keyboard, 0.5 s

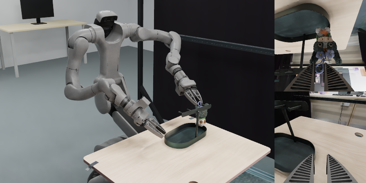R 129 762 1445, 77 57 -30, -36 0 -93, 35. L 351 673 1650, 39 46 -80, 90 0 44, 24. Base. Camera 849, 0 34 94, 100 0 0

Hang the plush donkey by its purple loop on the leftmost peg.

L> d10 r3 s15 x2
